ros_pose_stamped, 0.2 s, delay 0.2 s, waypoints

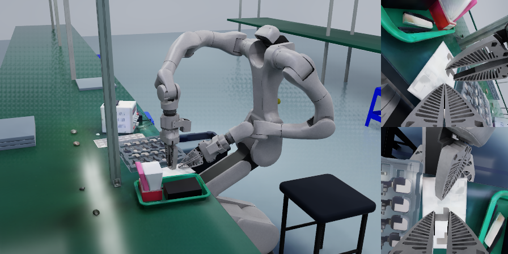R 476 56 34, -1 -1 -100, -17 99 -1, 30. L 428 44 14, 84 -21 -50, 35 -49 80, 0. Camera 958 1625 811, -32 -88 -34, -94 34 0
right_pose: {position: {x: 0.4758, y: 0.0561, z: 0.0337}, orientation: {x: 0.085, y: -0.996, z: 0.004, w: 0.006}}
right_gripper: {position: 0.0303}
left_pose: {position: {x: 0.4281, y: 0.0444, z: 0.0143}, orientation: {x: 0.775, y: 0.385, z: 0.380, w: 0.326}}
left_gripper: {position: 0.0000}

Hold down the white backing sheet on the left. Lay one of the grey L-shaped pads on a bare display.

right_pose: {position: {x: 0.4775, y: 0.0580, z: 0.0429}, orientation: {x: 0.091, y: -0.996, z: -0.002, w: 0.001}}
right_gripper: {position: 0.0259}
left_pose: {position: {x: 0.4272, y: 0.0449, z: 0.0113}, orientation: {x: 0.778, y: 0.382, z: 0.381, w: 0.322}}
